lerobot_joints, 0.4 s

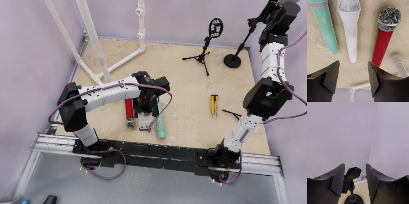R joints -15 117 117 4 0 0, 614 -462 386, 97 -25 5, -25 -97 0, 43. L joints -56 95 79 -75 0 111, 197 70 126, -2 1 -100, -21 98 1, 56. Camera -161 10 869, 46 3 -89, 9 -100 2
{"right_j1.pos": -14.8, "right_j2.pos": 117.0, "right_j3.pos": 116.5, "right_j4.pos": 3.8, "right_j5.pos": -0.2, "right_j6.pos": 0.2, "right_grip.pos": 48, "left_j1.pos": -56.1, "left_j2.pos": 94.7, "left_j3.pos": 78.8, "left_j4.pos": -74.9, "left_j5.pos": 0.2, "left_j6.pos": 110.9, "left_grip.pos": 62}

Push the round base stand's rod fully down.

{"right_j1.pos": -14.5, "right_j2.pos": 134.0, "right_j3.pos": 142.7, "right_j4.pos": -4.1, "right_j5.pos": 0.0, "right_j6.pos": -0.1, "right_grip.pos": 0, "left_j1.pos": -56.1, "left_j2.pos": 94.7, "left_j3.pos": 78.8, "left_j4.pos": -74.9, "left_j5.pos": 0.2, "left_j6.pos": 110.9, "left_grip.pos": 62}
